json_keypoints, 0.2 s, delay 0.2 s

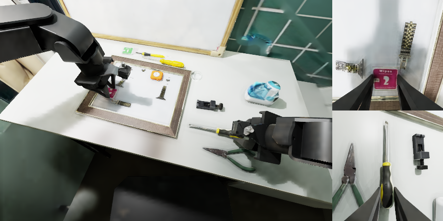R 352 -162 25, 41 38 -83, 91 -22 34, 21. L 501 203 20, -5 -13 -99, -97 24 2, 36. Base. Camera 216 25 393, 49 0 -87, -1 -100 0
{"right": {"points": [303.3, -207.3, 125.3, 333.1, -157.5, 18.3, 370.9, -166.8, 32.5]}, "left": {"points": [507.2, 217.9, 138.6, 474.2, 209.6, 20.1, 528.5, 195.9, 19.2]}, "base": [0.0, 0.0, 0.000]}

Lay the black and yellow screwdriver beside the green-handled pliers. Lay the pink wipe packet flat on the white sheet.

{"right": {"points": [303.9, -207.6, 124.4, 325.7, -155.6, 14.3, 380.1, -169.0, 34.9]}, "left": {"points": [508.9, 217.5, 140.2, 481.7, 207.2, 21.6, 526.0, 196.2, 21.2]}}
